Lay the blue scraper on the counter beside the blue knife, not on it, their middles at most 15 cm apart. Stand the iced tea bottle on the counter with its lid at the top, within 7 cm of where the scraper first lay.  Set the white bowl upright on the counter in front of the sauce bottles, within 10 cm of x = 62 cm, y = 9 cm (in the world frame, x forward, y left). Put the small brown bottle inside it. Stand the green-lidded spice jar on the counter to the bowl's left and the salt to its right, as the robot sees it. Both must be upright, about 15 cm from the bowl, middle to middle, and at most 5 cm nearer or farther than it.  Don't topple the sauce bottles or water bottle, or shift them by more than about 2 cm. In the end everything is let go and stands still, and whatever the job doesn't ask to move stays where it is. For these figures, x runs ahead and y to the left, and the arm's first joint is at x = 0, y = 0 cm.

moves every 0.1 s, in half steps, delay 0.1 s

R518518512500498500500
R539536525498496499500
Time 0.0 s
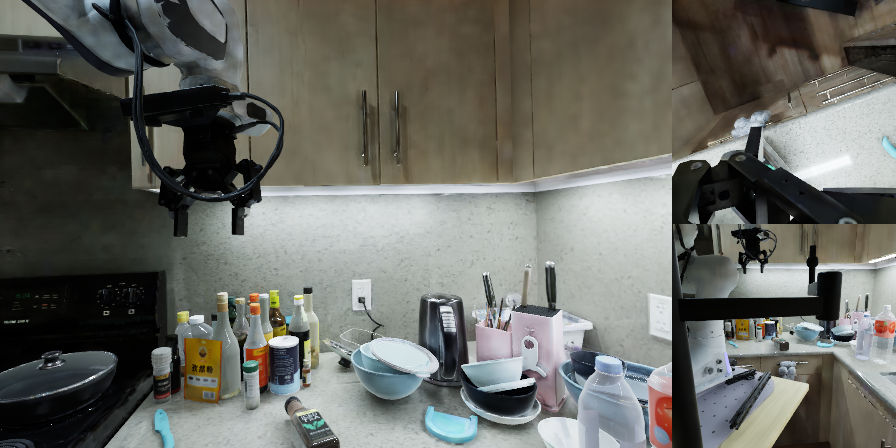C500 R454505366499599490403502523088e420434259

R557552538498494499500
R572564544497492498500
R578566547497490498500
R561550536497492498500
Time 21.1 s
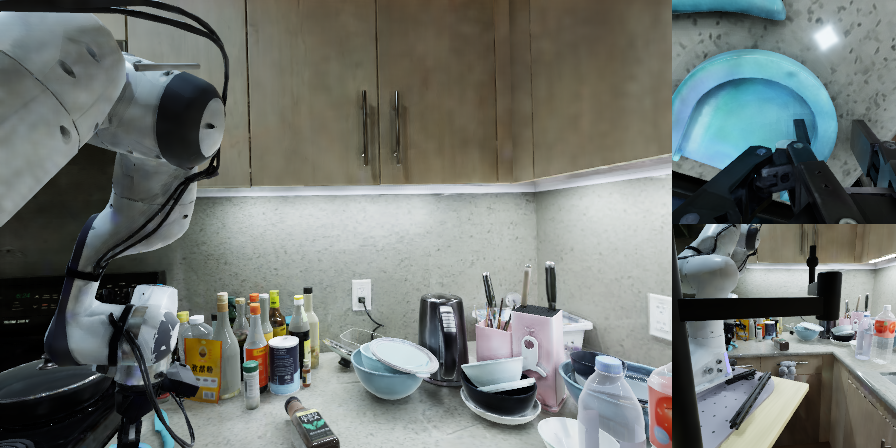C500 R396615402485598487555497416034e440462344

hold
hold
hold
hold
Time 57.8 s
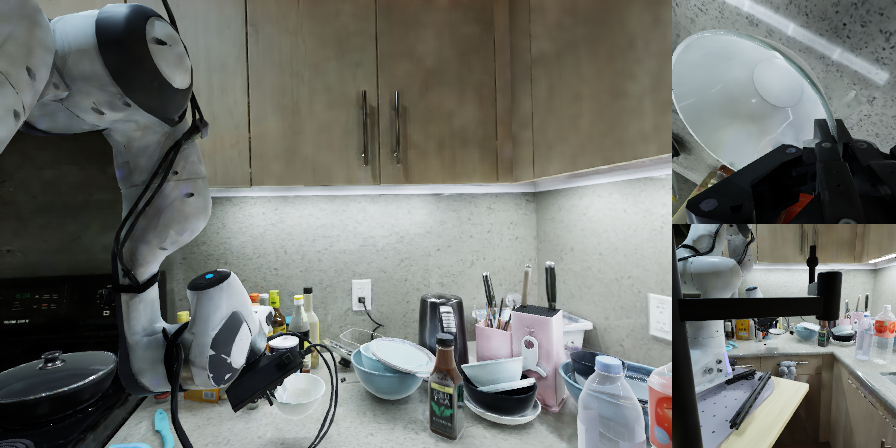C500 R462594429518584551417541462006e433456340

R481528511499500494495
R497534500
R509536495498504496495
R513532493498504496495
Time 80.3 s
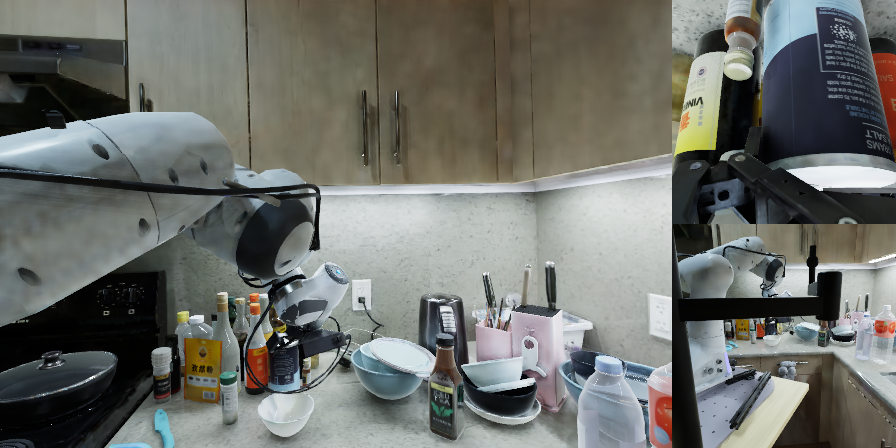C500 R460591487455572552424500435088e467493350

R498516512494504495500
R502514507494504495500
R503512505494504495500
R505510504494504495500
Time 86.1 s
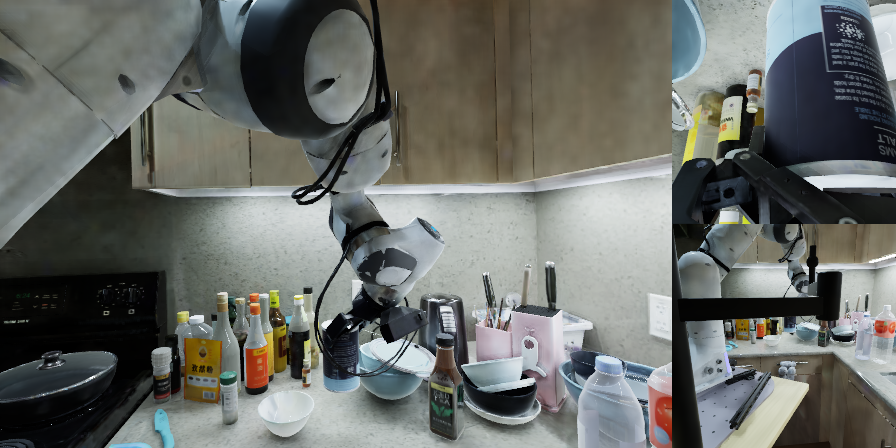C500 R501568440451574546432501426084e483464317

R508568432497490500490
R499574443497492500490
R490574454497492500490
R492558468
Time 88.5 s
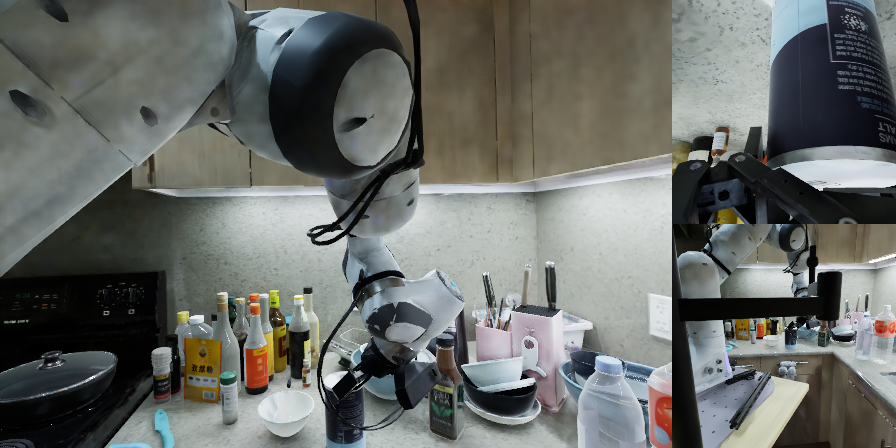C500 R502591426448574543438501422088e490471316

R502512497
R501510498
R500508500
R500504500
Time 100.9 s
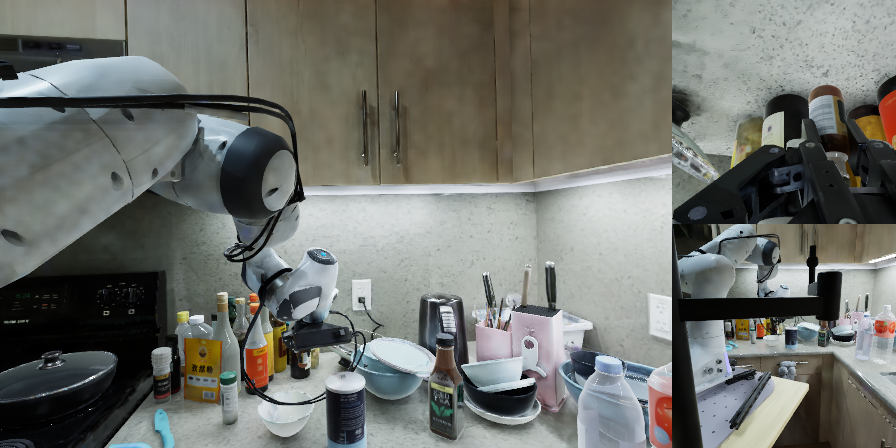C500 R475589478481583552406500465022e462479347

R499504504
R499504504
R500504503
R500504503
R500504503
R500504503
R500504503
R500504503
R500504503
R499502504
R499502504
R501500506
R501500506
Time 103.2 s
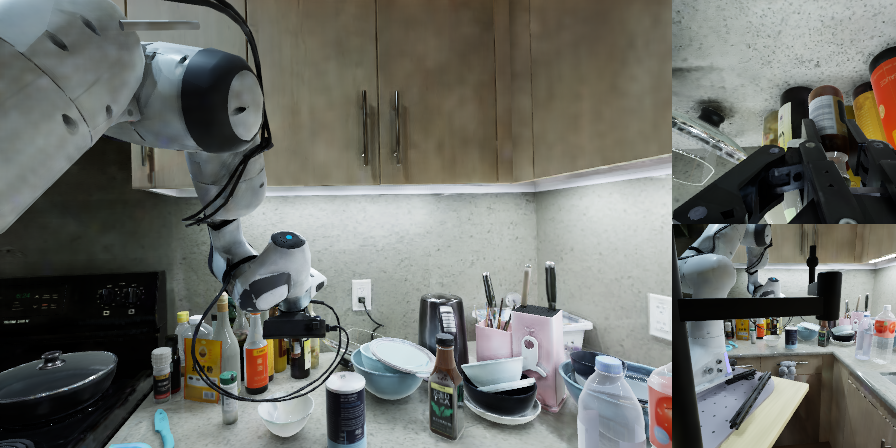C500 R472577464497582557400499496022e453462340

R495488381496540499490
R492510391496542499490
R491530401497544500490
R493532418498538499490
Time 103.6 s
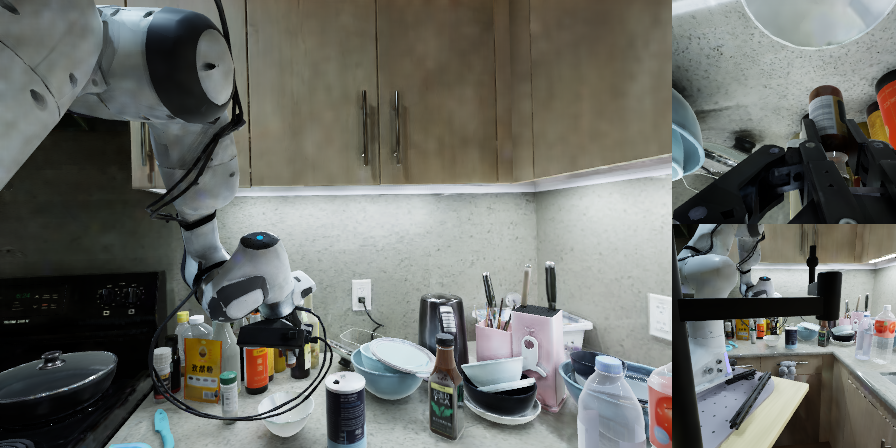C500 R470578450509583555401500516022e446455337

R492548433498532499490
R498562448500528500490
R504564460500524500490
R507576472500518500490
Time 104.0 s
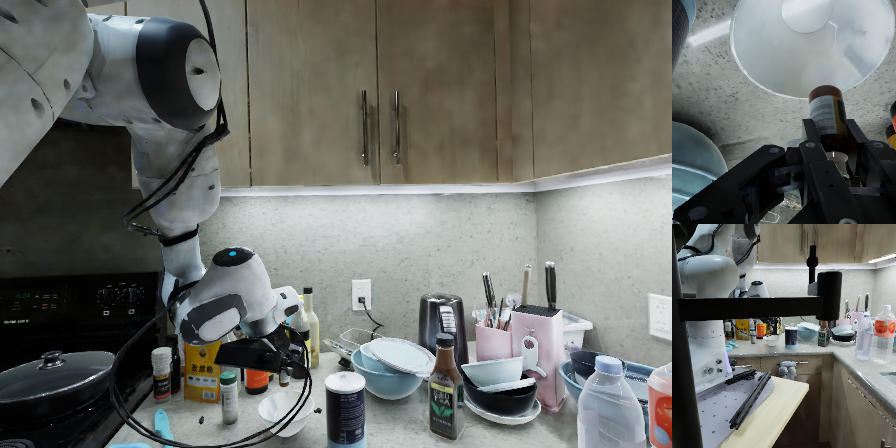C500 R468586442517583553405500531022e442457339

R505576484501512498490
R504560495503508500490
R505552504504504501490
R507542511
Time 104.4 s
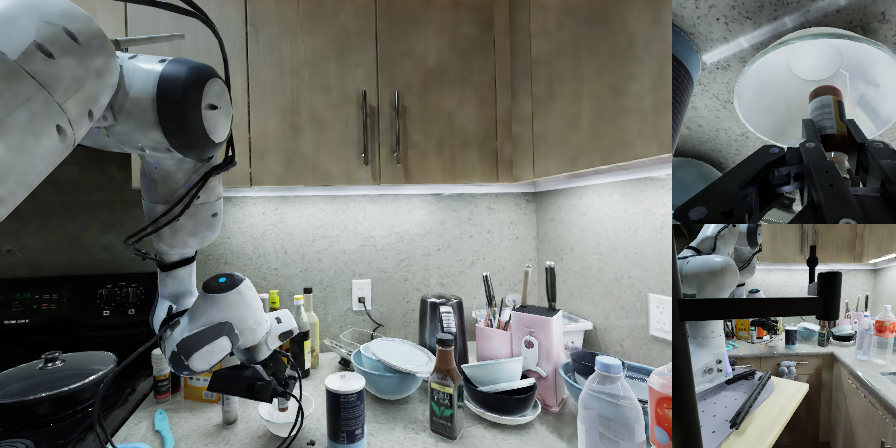C500 R468597438521584550407502536022e443463344

R510534510
R508528512
R507524511e507524513
R504514511e503516510
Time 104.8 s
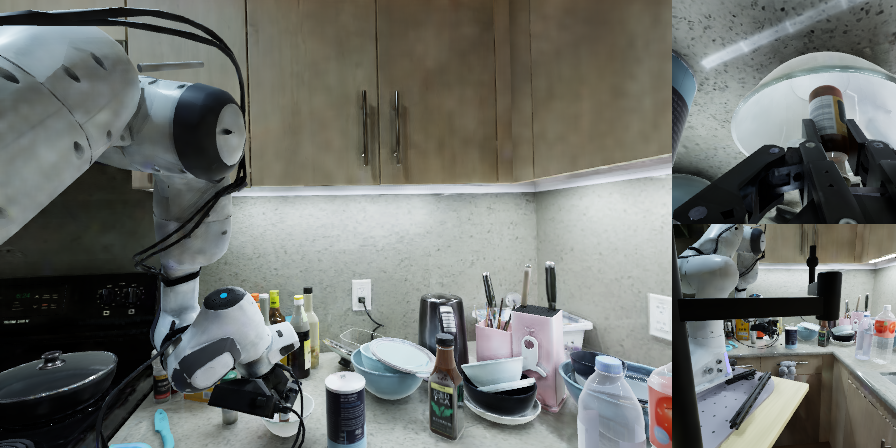C500 R468604438521584550407501536022e446468347

R504512508
R505510507
R502512507
R502514507
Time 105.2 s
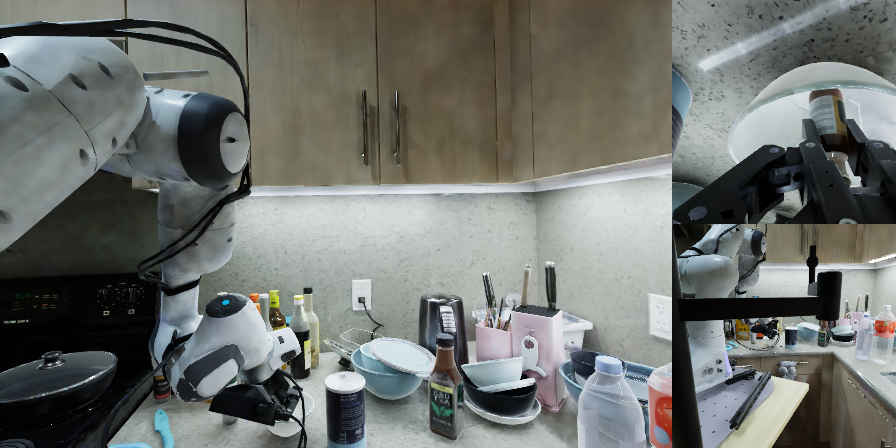C500 R468606438520584551407500536022e447471348

R502510507
R505506507
R504500508
R504496508
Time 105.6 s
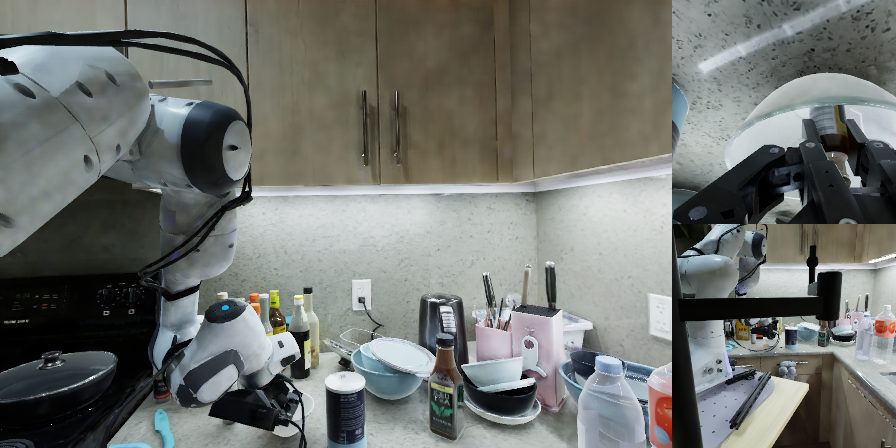C500 R468609438520584551407501536022e447472349

R505494507
R503494505503502500524
R503496502503502500524
R502498501501502498524
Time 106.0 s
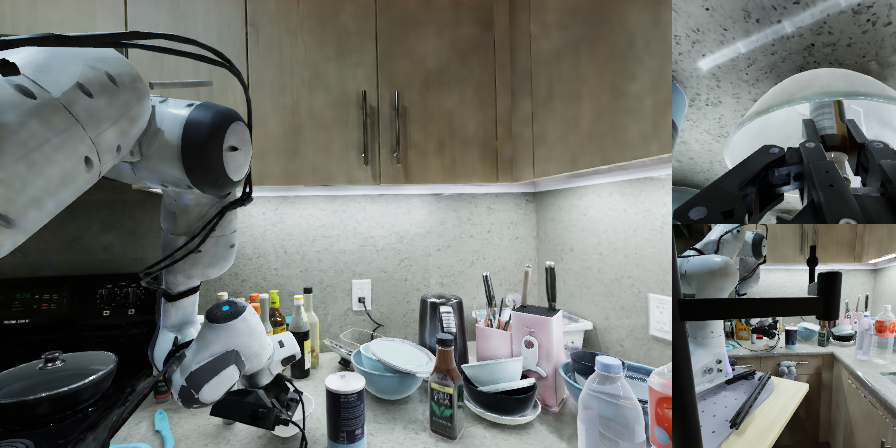C500 R469608439520583551407500537026e447472349

R500500500500500500515
R498502499500500500506
hold
hold
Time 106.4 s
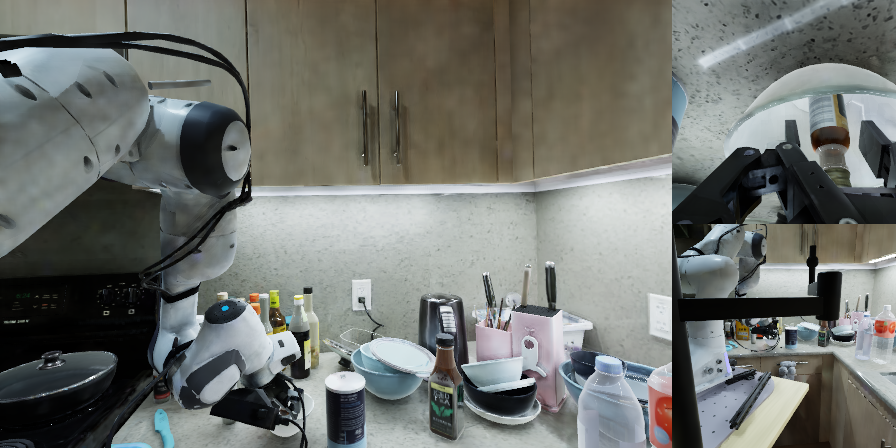C500 R469608439521583552407500537045e447472349

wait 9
R496482486
R490464474
R482434455
R473406438
R475376445
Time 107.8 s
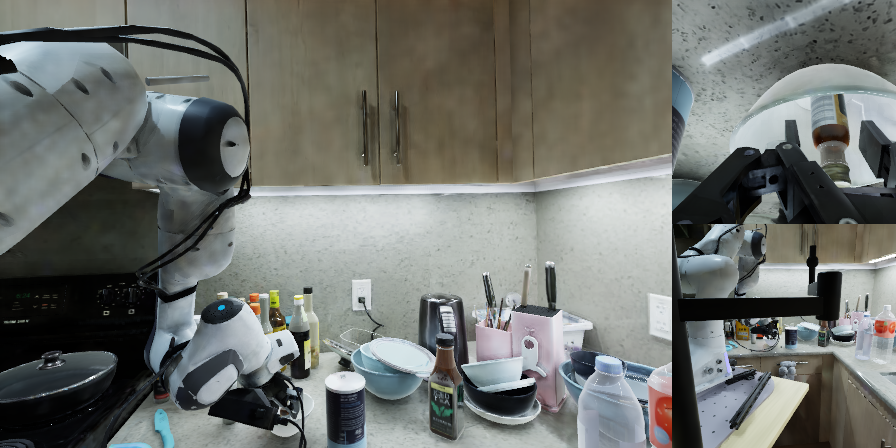C500 R468605437522582553407501537045e446470348

R482358455
R493368477495500503500
R496386492493498505500
R495424493493496502500
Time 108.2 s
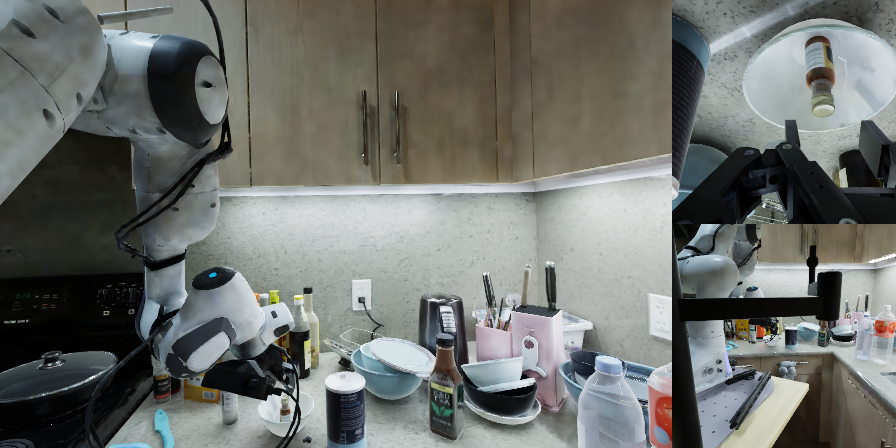C500 R468589435523581554408500538045e442458340

R492458488493496502500e463462466
R491484483493496502500
R489496481493498502500
R490496484495498503500
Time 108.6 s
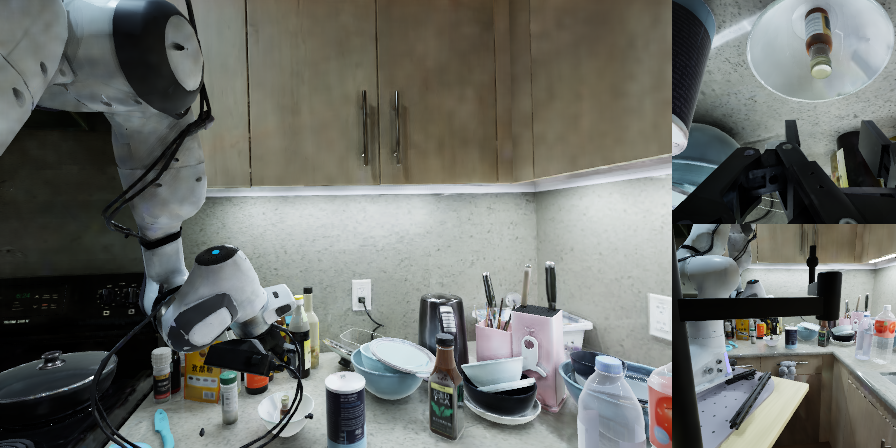C500 R468582436522582553407501537045e437453336

R490494487
R490492490
R493490492
R495492493
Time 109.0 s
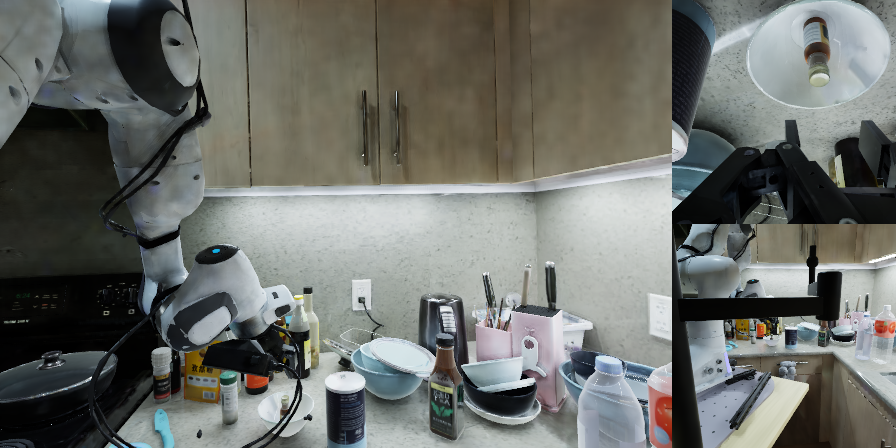C500 R467582435521583552407501537045e437452335

R498496496
hold
hold
R500504503
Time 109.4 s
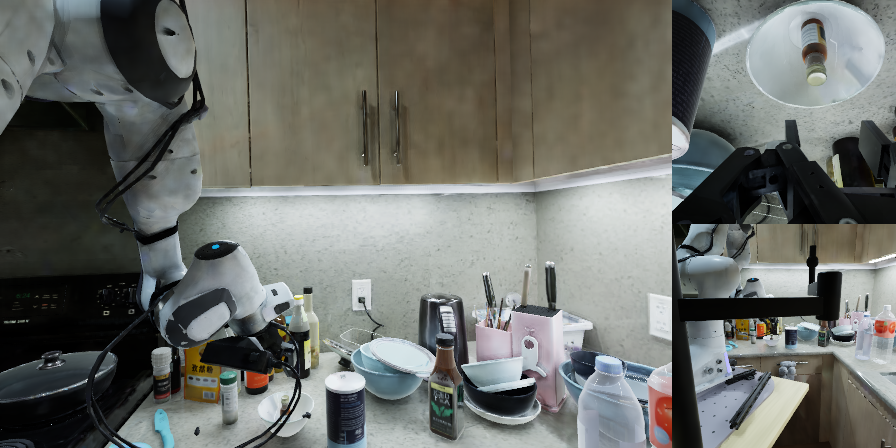C500 R467581434521583552407501536045e436451334

R500502503
R499502504
R499502504
R502502504
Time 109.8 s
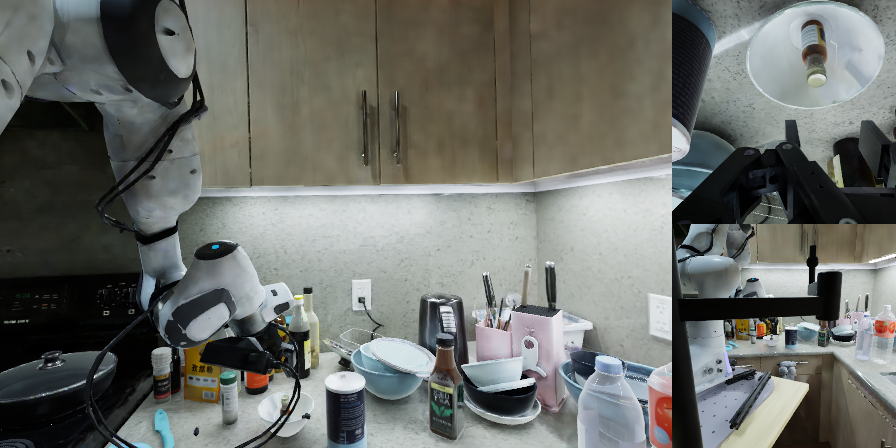C500 R467581434521583551407500537045e436451334

R502502504
R502502504
R502502504
R502502504
R502502504
R502502504
R502502504
R502502504
R502502504
R502502504
R503502502
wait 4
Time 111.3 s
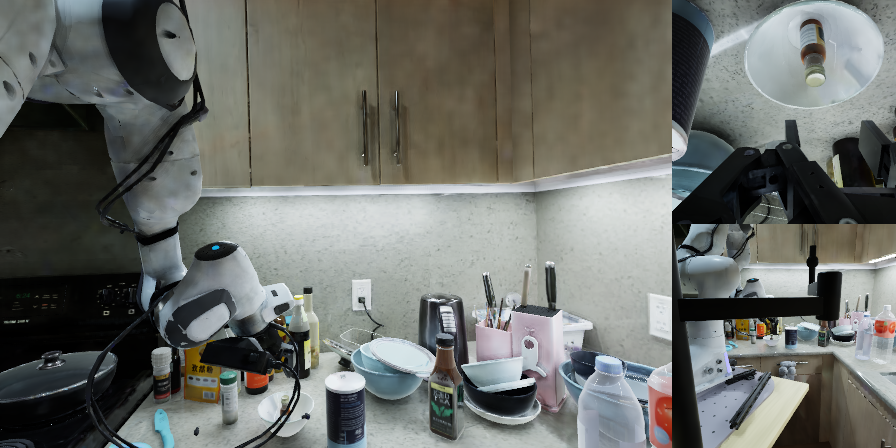C500 R467581434520583551407500537045e436451334

hold
hold
hold
hold
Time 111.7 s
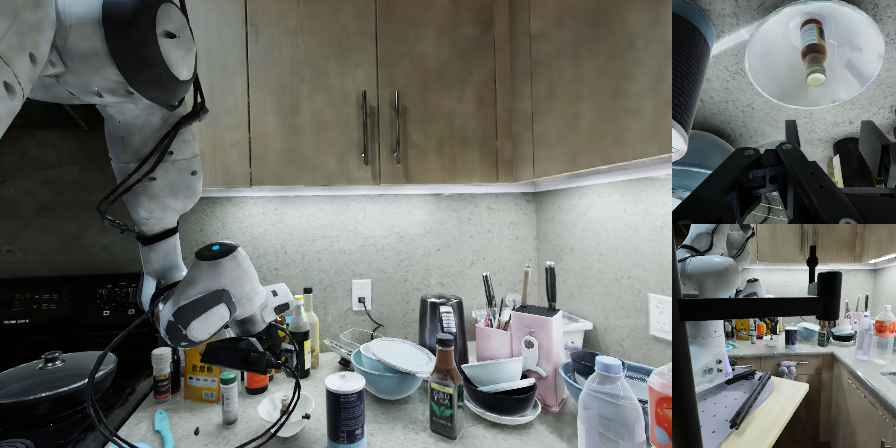C500 R467581434521583551407500537045e436451334

done
